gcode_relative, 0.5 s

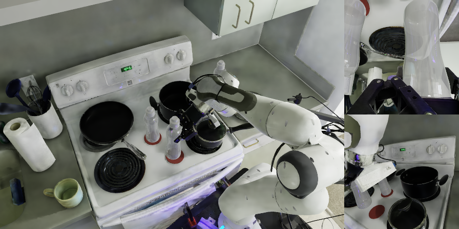R 371 53 196, 16 70 -69, -96 26 4, 65. Camera -173 477 1147, 51 -39 -76, -61 -79 0

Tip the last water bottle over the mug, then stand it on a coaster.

G91 G1 X1.0 Y-3.3 Z-25.7 A0.2 B0.0 C0.0 S25.4
